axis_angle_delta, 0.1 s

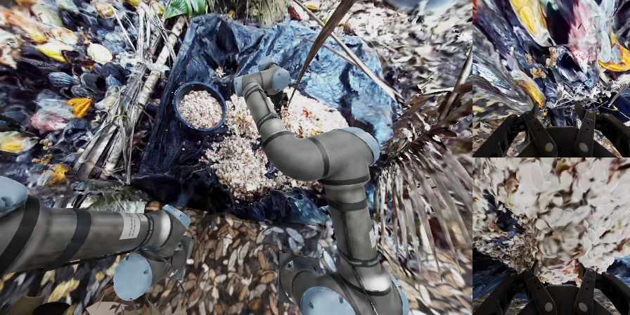R 800 -211 126, -18 -48 -86, 90 -43 5, 79. L 341 749 437, 10 -5 -99, 93 -34 11, 79. Camera 228 -40 803, 36 11 -93, 13 -99 -7

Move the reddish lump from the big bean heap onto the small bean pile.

right position: 0.0 -0.3 -0.1; rotation: -0.33 -0.82 0.47 0.1; gripper: 8.0
left position: 0.0 0.0 0.0; rotation: 0.95 0.28 0.12 0.1; gripper: 8.0
